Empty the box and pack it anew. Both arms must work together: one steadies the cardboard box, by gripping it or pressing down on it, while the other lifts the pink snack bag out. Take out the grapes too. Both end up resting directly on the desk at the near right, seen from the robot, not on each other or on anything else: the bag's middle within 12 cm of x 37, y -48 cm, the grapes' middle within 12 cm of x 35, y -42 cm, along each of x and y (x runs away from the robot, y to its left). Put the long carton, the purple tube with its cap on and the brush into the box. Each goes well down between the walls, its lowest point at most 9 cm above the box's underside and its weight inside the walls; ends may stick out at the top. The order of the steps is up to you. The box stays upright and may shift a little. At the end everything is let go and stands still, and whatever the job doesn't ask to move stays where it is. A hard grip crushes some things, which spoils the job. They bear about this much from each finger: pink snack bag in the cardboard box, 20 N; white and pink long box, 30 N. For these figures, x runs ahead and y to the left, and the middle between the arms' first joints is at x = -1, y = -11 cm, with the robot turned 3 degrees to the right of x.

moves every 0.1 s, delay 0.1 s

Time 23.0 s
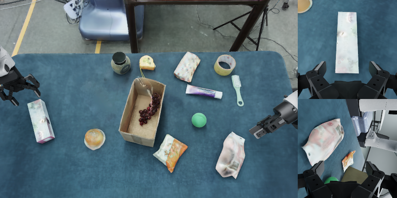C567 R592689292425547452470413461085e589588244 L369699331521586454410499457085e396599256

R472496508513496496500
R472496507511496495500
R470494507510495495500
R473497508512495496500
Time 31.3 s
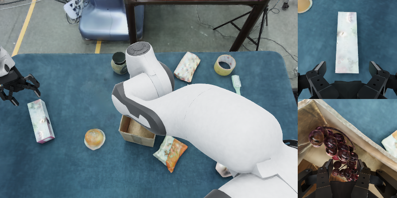C567 R496693323508598484538482409047e540574239 L369699331521586454410499457085e396599256

R498455496
R497453497
R497451496
R497452496
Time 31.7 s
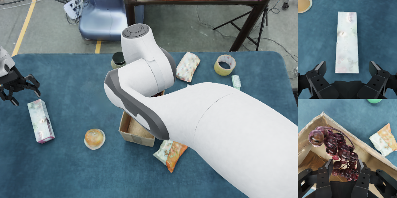C567 R495673322508598484538482409047e541568232 L369699331521586454410499457085e396599256

R497453497
R498472498
R499491499
R500505499
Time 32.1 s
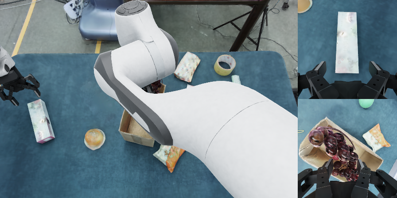C567 R495664321508598483538482409047e542565229 L369699331521586454410499457085e396599256

R499502500
R499496500
R499498499
hold
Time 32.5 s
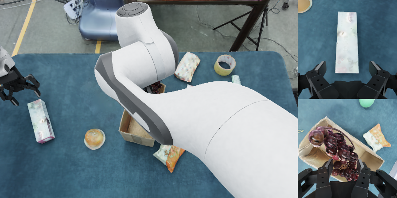C567 R495664321507598484538482409047e542565229 L369699331521586454410499457085e396599256

hold
hold
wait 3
R512499491
R525499483
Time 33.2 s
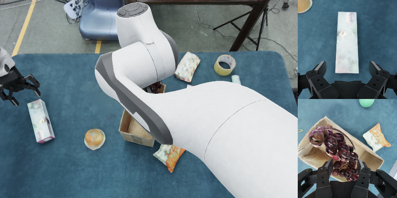C567 R495664321507598483538482409047e542564227 L369699331521586454410499457085e396599256

R527499481
R525500482
R523502481
R530502478
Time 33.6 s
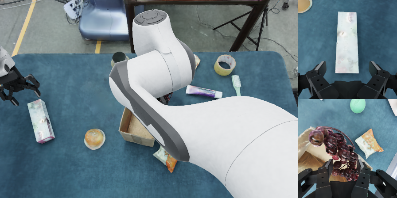C567 R509664312507598483538482409047e545560219 L369699331521586454410499457085e396599256

R521500486
R518501486
R521504484
R532505478
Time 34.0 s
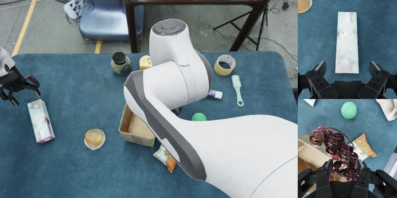C567 R517665307507598483538481409047e547557212 L369699331521586454410499457085e396599256

R522502485
R517506487
R519512485
R530515479
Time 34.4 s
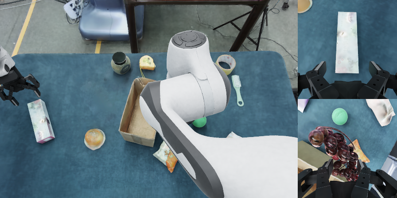C567 R526668301507598483538481409047e549555206 L369699331521586454410499457085e396599256

R520508486
R514510488
R516517487
R526525482
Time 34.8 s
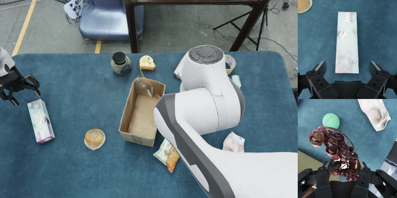C567 R534673295507598483538481409047e550554202 L369699331521586454410499457085e396599256

R519515489
R513514491
R514519489
R522529484
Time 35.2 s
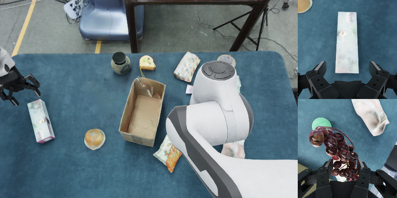C567 R542680290507598483538482409047e551554201 L369699331521586454410499457085e396599256

R516520491
R512517494
R514520491
R521530486
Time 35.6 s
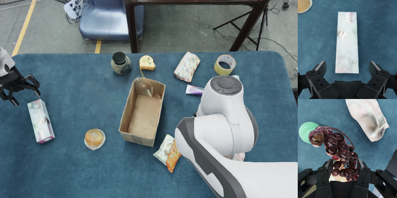C567 R548689286507598483538482409047e552554203 L369699331521586454410499457085e396599256

R515521491
R506519497
R502520499
R504527497
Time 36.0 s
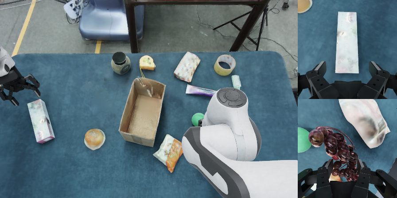C567 R553698284507598483538482409047e553555207 L369699331521586454410499457085e396599256

R504523499
R502509500
R501507500
R501509500
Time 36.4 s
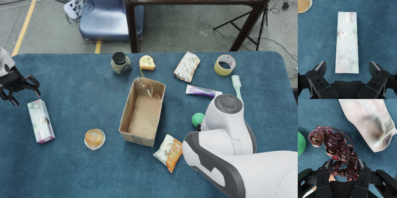C567 R554704283507598483538482409047e554557214 L369699331521586454410499457085e396599256

R501512500
R501510500
R501506501
R500506501
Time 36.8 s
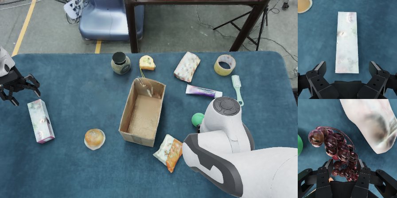C567 R554708283507598484538482409047e555558217 L369699331521586454410499457085e396599256

R500508500
R500508500
R501504500500500500527
R501501501500500500527
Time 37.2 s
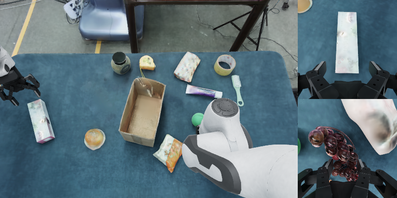C567 R554711283507598483538482409047e555559218 L369699331521586454410499457085e396599256

R501500501500500500527
R500500500500500500521
R500501499500500500513
R500501499500500500505
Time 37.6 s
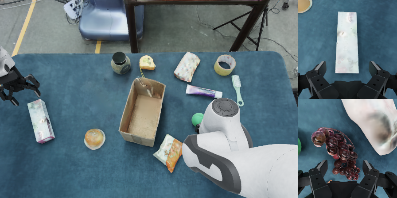C567 R554711283507598484538482409075e555559218 L369699331521586454410499457085e396599256

hold
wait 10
R500483500
R500465501
R501452503
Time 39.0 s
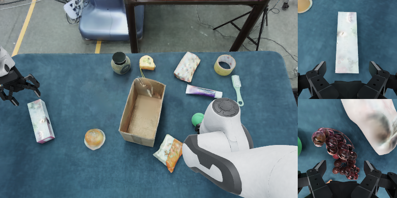C567 R554705284507599484538483409075e554558215 L369699331521586454410499457085e396599256

R502453505
R507477518502505504481
R513494529504510508481
R515504528504509508484
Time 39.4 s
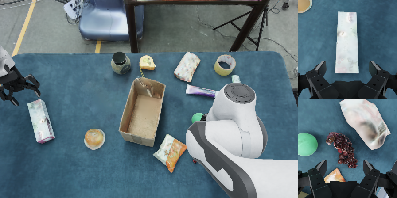C567 R556693291501599487532488406063e554555207 L369699331521586454410499457085e396599256

R513504529503508507493
R508500531503509507500
R512501533503509508500
R515504532502509509500
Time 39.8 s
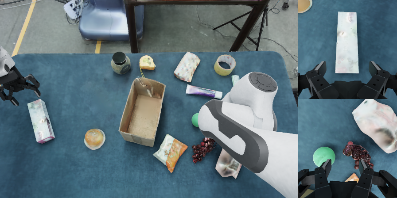C567 R562694303489599493520495402056e558558216 L369699331521586454410499457085e396599256

R513503533503509509500
R511502533503508509500
R512503532502508509500
R512503532501509510500
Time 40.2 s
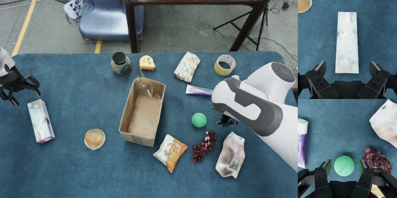C567 R567696317477597498507500400056e562563225 L369699331521586454410499457085e396599256

R512502534502509509500
R512501534502508509500
R511501533501508510500
R511501531500507510500
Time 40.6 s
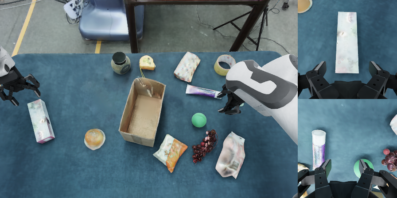C567 R573697332463593505492501400056e567570235 L369699331521586454410499457085e396599256

R507501520500504506500
R503500515501504505500
R501498515501504505500
R506499517501504505500
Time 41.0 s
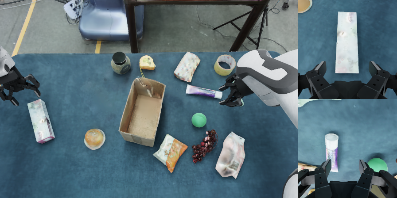C567 R575698338458590508486502401056e571574239 L369699331521586454410499457085e396599256

R506501514500503505500
R502500510500502504500
R500498509500501503500
R501498508500502503500
